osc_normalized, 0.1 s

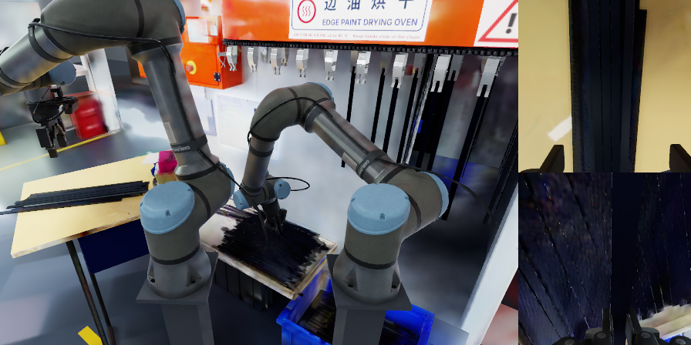R 588 -23 -320, 2 -27 -96, 63 -75 22, 14. L 345 701 181, 0 -1 -100, -96 -29 1, 88. Camera -552 -14 577, 88 6 -46, 5 -100 -2

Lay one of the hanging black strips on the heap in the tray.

[0.115, 0.001, -0.105, -0.027, 0.145, 0.105, 1.00, 0.000, 0.000, 0.000, 0.000, 0.000, 0.000, -1.00]
